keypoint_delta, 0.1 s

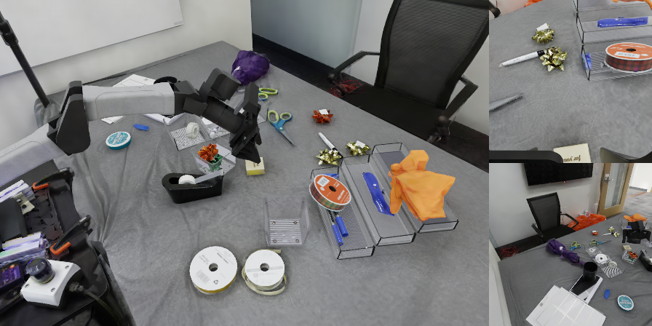R 0 556 666, 79 61 -5, -7 2 -100, 74. Camera 624, -4 67 74, 100 6 0

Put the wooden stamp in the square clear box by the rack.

R500512500495506493496504502
